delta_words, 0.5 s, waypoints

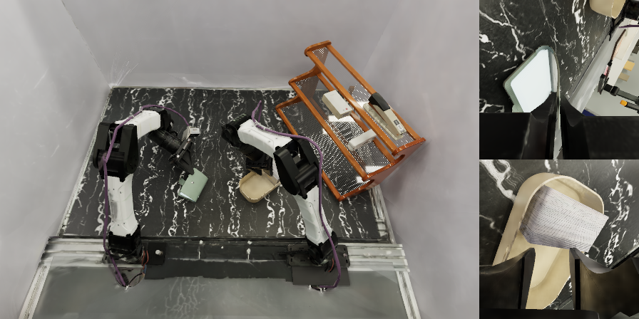R 104 873 466, 54 84 8, 81 -49 -32, 39. L -171 869 466, 75 57 -33, 53 -82 -22, 2. Camera 931, 1 86 51, 100 -1 0

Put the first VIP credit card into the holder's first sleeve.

R left 5 down 2 near 4 tipaway 0 open 1 L left 24 down 2 away 11 cw 1 tipleft 1 close 2
